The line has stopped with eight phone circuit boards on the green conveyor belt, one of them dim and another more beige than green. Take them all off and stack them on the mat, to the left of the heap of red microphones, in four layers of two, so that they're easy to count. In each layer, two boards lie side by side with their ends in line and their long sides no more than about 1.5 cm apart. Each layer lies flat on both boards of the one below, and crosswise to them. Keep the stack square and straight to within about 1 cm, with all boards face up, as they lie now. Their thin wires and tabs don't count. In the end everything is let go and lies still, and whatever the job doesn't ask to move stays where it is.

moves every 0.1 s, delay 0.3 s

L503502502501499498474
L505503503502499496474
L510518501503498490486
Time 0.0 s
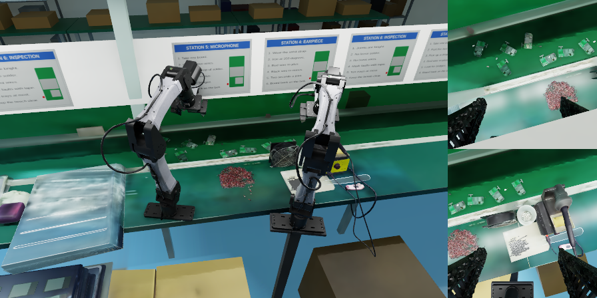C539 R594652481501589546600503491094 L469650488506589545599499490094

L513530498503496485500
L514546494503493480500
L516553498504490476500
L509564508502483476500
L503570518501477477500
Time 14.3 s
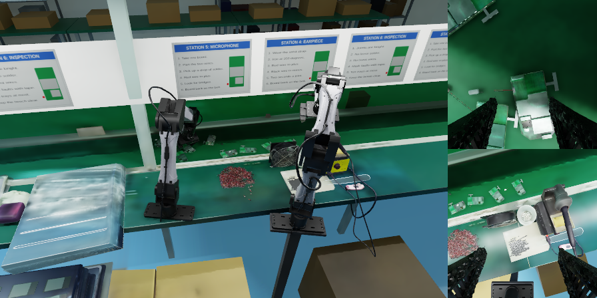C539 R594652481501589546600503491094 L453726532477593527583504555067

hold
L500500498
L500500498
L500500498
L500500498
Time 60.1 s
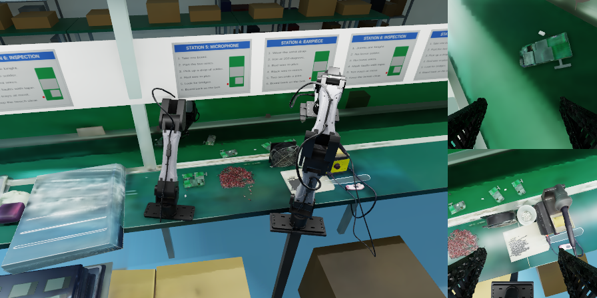C539 R594652481501589546600503491094 L433718536442581502547532582093

L489528520505498486500
L496535511501499493500
L499536506499500497500
L499532500497500499500
L499530494495500500500
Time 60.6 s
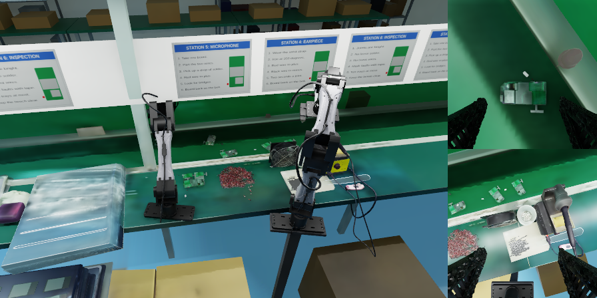C539 R594652481501589546600503491094 L419716550462592511540505592093

L500526494494500500500
L500523494494500500500
L499520495495499500500
L499518496495499500500
L499517496496499500500
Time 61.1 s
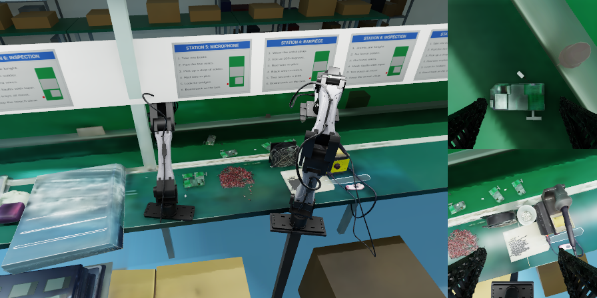C539 R594652481501589546600503491094 L420721552464593512541504591093

L499516496496499500500
L499512497497499500500
L499505498
hold
L499497501
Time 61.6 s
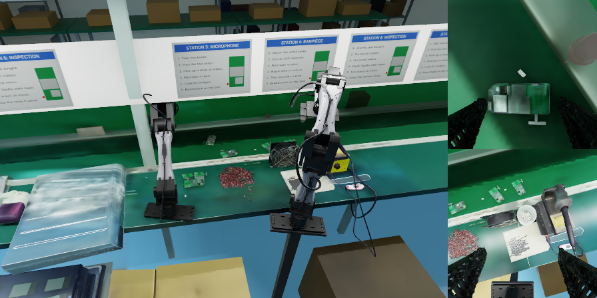C539 R594652481501589546600503491094 L420725551465593509541506591093

L499497501
L499497501
L499498501
hold
hold
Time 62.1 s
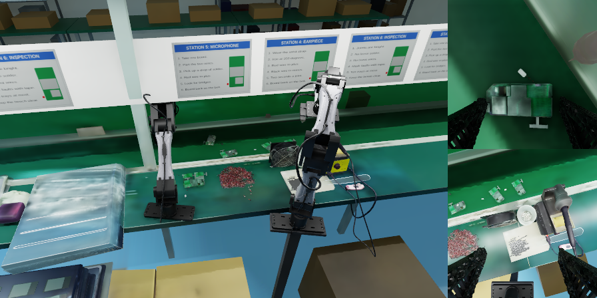C539 R594652481501589546600503491094 L420726551465593509541507591093

hold
L499500501
L498501502
L498502501
L497503498
L496504496500500500500
L496505493501500500500
L496505493502500500500
L495502493504501499500
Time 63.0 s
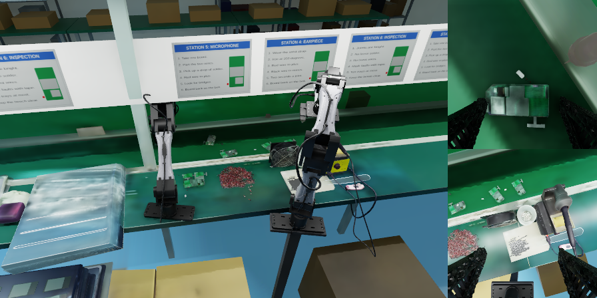C539 R594652481501589546600503491094 L420725552464593510540506591093

L495501494505501498500
L495502493505500497500
L495503491503500497500
L495506487500500497500
L495506487499500497500
